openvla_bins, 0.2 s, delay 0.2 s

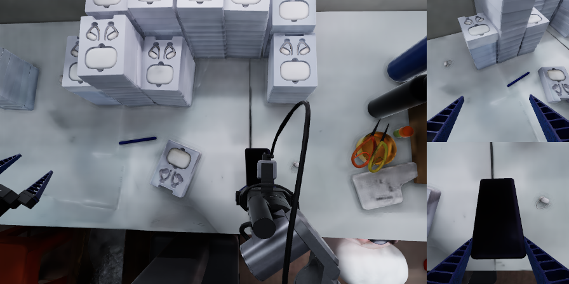R 133 127 691, 6 -21 98, 100 1 -6, 78. L -468 60 641, 41 -67 62, 90 40 -16, 103. Camera 868, -9 -12 -99

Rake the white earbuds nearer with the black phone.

94 121 124 132 120 81 91 148 135 125 124 142 161 255
